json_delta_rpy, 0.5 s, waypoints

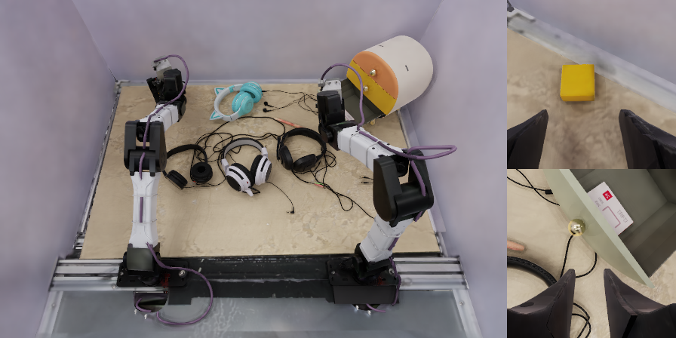R 472 -257 130, 80 -28 -54, -13 -94 31, 27. L 680 351 55, 81 50 -31, 52 -86 -2, 66. Camera -161 15 954, 48 0 -88, -1 -100 0

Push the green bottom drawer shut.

{"right": {"position": {"x": -8.2, "y": -5.8, "z": -41.7}, "rotation": {"roll": -1.0, "pitch": -10.6, "yaw": -26.9}}, "left": {"position": {"x": 0.3, "y": 0.0, "z": 0.5}, "rotation": {"roll": -0.3, "pitch": -0.3, "yaw": -0.1}}}
